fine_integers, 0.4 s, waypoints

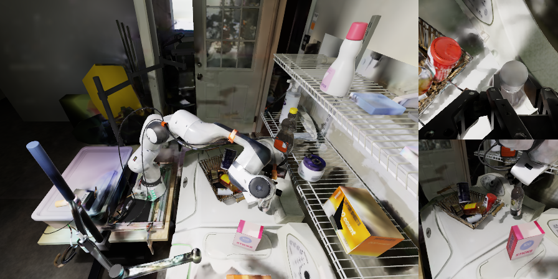R 635 -266 242, 37 55 -75, 85 -53 2, 30. Camera 333 -837 1004, 3 78 -63, 100 -4 0
63467,-26625,24189,-23275,-13022,-9016,2993

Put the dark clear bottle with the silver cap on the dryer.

63479,-26672,21787,-23072,-13030,-9376,55
